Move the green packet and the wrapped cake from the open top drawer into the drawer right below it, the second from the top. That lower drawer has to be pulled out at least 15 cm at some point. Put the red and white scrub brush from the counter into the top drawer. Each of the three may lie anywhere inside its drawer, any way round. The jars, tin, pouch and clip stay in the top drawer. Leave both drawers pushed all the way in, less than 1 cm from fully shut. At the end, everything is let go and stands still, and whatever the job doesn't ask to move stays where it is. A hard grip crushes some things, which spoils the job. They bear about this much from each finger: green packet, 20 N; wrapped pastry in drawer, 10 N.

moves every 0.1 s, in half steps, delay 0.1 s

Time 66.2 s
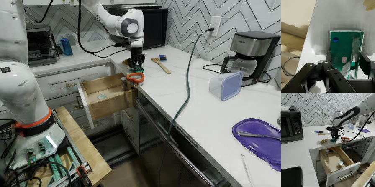C534 R497600464500600500568500573050e423482386

hold
R502500496
hold
hold
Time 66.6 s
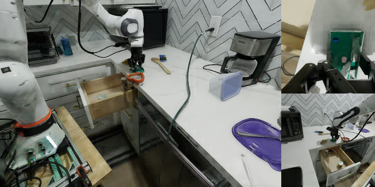C534 R497600464500600500568500573050e423482386

hold
hold
R498500500500500500513
R498500500500500500513
R498500500500500500511
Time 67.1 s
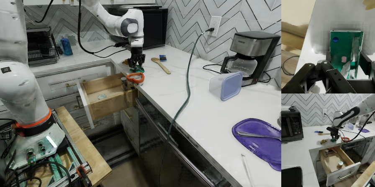C534 R497600464500600500568500573056e423482386

hold
hold
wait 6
R498454498500498500500
R498410496
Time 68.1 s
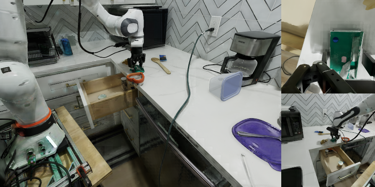C534 R497600464501600500568500573063e422481386

R495398482500482502500
R488402465498466502500
R485428453498452502500
R486454445498448504500
